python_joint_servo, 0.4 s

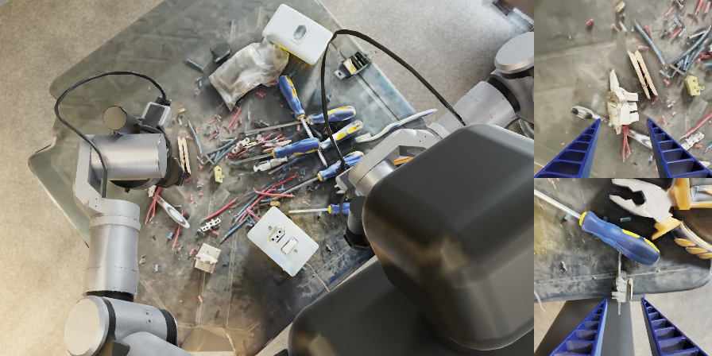R joints -47 -37 86 -118 -45 81 6, 111 -91 44, -9 0 -100, -1 -100 0, 44. L joints -48 35 -43 -67 53 72 107, 434 186 54, 11 -13 -99, -76 -65 0, 59. Camera 119 148 1276, 16 -10 -98, -55 -84 0
right.servo_j([-0.818, -0.654, 1.497, -2.066, -0.782, 1.406, 0.098])
right.gripper.move(0.044)
left.servo_j([-0.837, 0.617, -0.752, -1.176, 0.930, 1.253, 1.865])
left.gripper.move(0.059)

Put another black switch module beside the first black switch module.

right.servo_j([-0.846, -0.829, 1.242, -2.038, -0.981, 1.416, 0.178])
right.gripper.move(0.050)
left.gripper.move(0.060)
